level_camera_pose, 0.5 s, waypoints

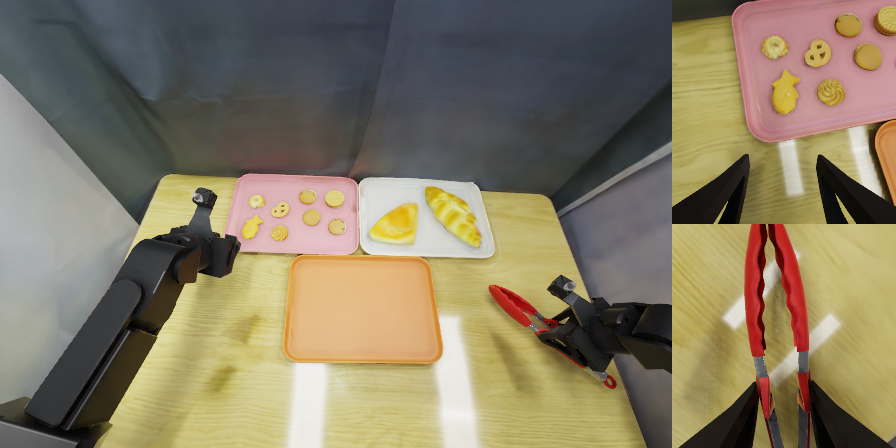R 404 566 105, -21 96 20, 75 2 66, 38. L -208 522 256, 13 81 57, 97 0 -23, 52. Base. Camera 615, 1 86 50, 100 -2 0
R601642276479596520575502566038 L448630314513581557597500477052 B500500500

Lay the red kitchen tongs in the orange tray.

R602637277482596522575499566000 L448630314514581557597500477053
